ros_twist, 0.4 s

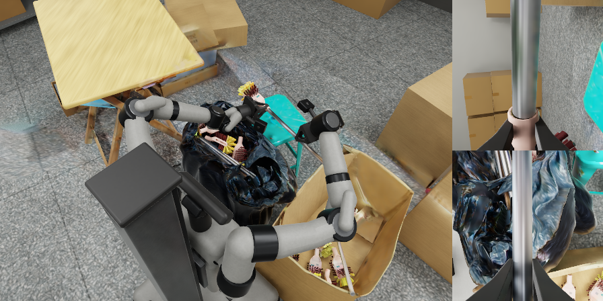R 470 30 792, -12 52 -84, 96 -16 -24, 14. L 501 217 787, 95 -22 -24, -24 1 -97, 13. Camera -227 -322 1695, 42 43 -80, 72 -69 0

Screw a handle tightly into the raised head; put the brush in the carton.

right_twist: {linear: {x: 0.000, y: -0.001, z: 0.000}, angular: {x: 0.08, y: 0.57, z: -0.01}}
right_gripper: {position: 0.000}
left_twist: {linear: {x: 0.001, y: 0.002, z: -0.004}, angular: {x: -0.04, y: -0.29, z: 0.01}}
left_gripper: {position: 0.035}
